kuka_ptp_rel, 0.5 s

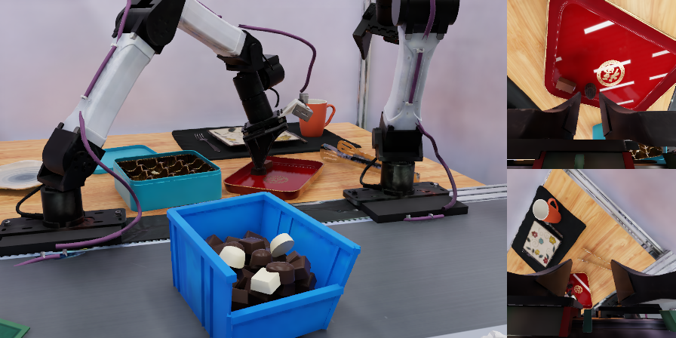R joints -17 65 73 -57 10 31, 266 -401 258, 56 -37 -74, -71 -67 -21, 84. L joints -57 129 103 -50 16 47, 237 -99 34, -11 -35 -93, -96 27 1, 38. Camera -860 203 354, 93 -24 -29, -25 -97 0

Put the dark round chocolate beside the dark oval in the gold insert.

L: PTP_REL {A1 0.05, A2 -0.02, A3 -0.01, A4 -0.06, A5 0.01, A6 0.05}
L: GRIP(39.3)
